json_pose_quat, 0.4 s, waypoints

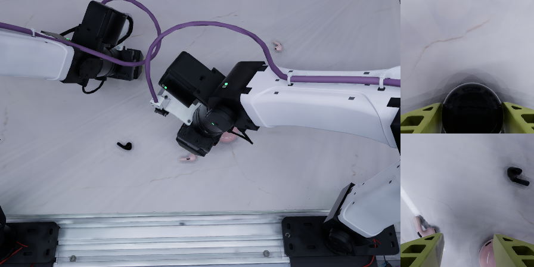R 199 -53 51, 24 22 -95, 86 -50 11, 43. L 390 111 16, 57 -12 -81, -21 -98 0, 50. Camera -98 -51 706, 41 -1 -91, -2 -100 0
{"right": {"position": [0.199, -0.053, 0.051], "rotation": [0.031, -0.850, -0.500, -0.162], "gripper": 0.043}, "left": {"position": [0.390, 0.111, 0.016], "rotation": [0.033, 0.946, -0.101, 0.308], "gripper": 0.050}}

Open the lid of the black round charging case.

{"right": {"position": [0.245, -0.049, 0.066], "rotation": [0.063, -0.893, -0.328, -0.300], "gripper": 0.044}, "left": {"rotation": [0.033, 0.946, -0.102, 0.307], "gripper": 0.008}}
